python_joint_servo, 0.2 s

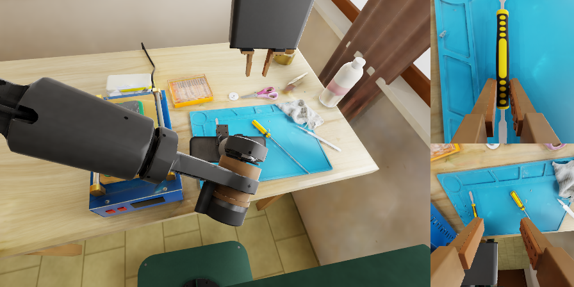R joints 51 111 65 49 32 92 2, 547 -193 171, -20 1 -98, -10 -100 1, 32. L joints -43 122 21 -84 -89 68 -111, 428 -98 26, 46 -5 -88, -11 -99 0, 10. Base. Head -11 60. Camera 190 -10 489, 48 -15 -86, -17 -98 8
right.servo_j([0.891, 1.934, 1.143, 0.857, 0.560, 1.607, 0.037])
right.gripper.move(0.032)
left.servo_j([-0.753, 2.129, 0.361, -1.462, -1.558, 1.180, -1.930])
left.gripper.move(0.010)
base.move(0.000, 0.000, 0.000)
head.move(-0.193, 1.048)

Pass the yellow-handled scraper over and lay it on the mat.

left.servo_j([-0.744, 2.133, 0.370, -1.462, -1.549, 1.172, -1.937])
left.gripper.move(0.024)
base.move(0.000, 0.000, 0.001)
